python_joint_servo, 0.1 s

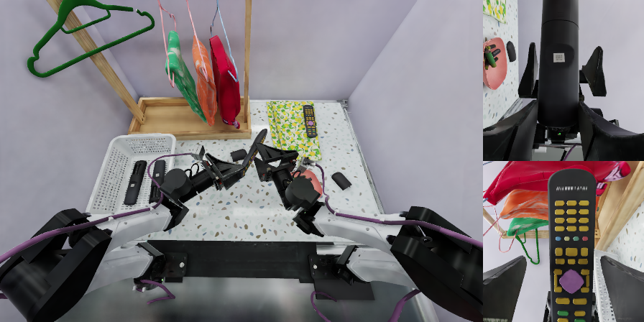R joints 47 88 27 62 28 90, 325 -31 207, 95 31 -1, -1 2 -100, 83. L joints -30 83 20 62 24 -92, 267 33 199, 59 -81 -1, 5 3 100, 47. Camera 29 26 703, 47 0 -88, 1 -100 0
right.servo_j([0.813, 1.538, 0.468, 1.075, 0.494, 1.574])
right.gripper.move(0.083)
left.servo_j([-0.520, 1.441, 0.341, 1.088, 0.421, -1.610])
left.gripper.move(0.047)

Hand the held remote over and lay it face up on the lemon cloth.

right.servo_j([0.796, 1.579, 0.492, 1.067, 0.468, 1.575])
right.gripper.move(0.084)
left.servo_j([-0.521, 1.445, 0.341, 1.083, 0.426, -1.610])
left.gripper.move(0.000)
